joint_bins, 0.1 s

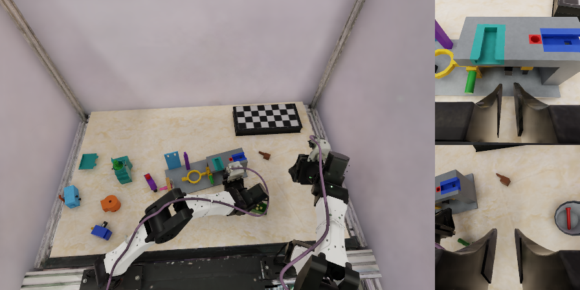R joints -25 57 41 -23 -30 -7, 291 -351 177, 81 17 -56, 5 -97 -23, 30. L joints -67 142 104 -23 -74 -60, 341 -111 52, 93 24 -26, 25 -97 1, 20. Camera -131 -43 983, 56 -3 -83, -6 -100 0

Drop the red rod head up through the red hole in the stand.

121 140 137 120 127 115 84 128 128 128 128 128 128 54
